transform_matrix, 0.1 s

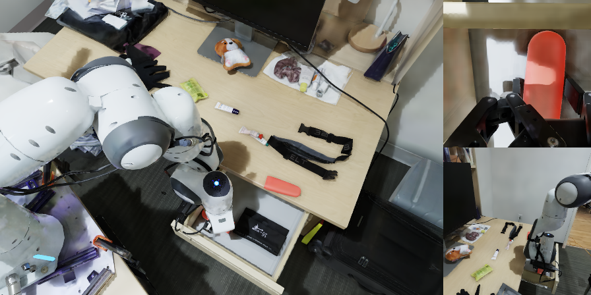R 417 -210 -196, -1 0 -100, 95 30 -1, 54. Camera 231 -433 931, 30 34 -89, 74 -67 0
matrix: -0.299 0.954 -0.009 0.417 0.954 0.299 -0.003 -0.210 0.000 -0.010 -1.000 -0.196; gripper: 0.054

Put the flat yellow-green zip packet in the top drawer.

matrix: -0.297 0.955 -0.008 0.416 0.955 0.297 0.000 -0.209 0.002 -0.008 -1.000 -0.190
